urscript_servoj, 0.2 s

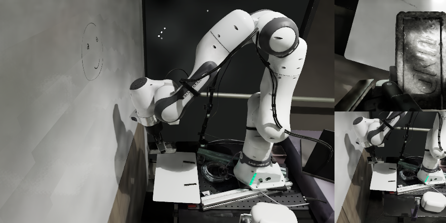R joints -1 -2 1 -140 -8 125 -11, 414 -14 195, -22 -10 -97, -29 96 -3, 50. Camera 362 741 893, 3 -83 -56, -100 -3 0
servoj([-0.0103, -0.0379, 0.0256, -2.4460, -0.1379, 2.1758, -0.1868])
rq_move(110)

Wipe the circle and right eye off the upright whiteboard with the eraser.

servoj([0.0246, -0.3138, 0.0674, -2.4985, -0.0635, 2.1551, -0.1225])
rq_move(170)
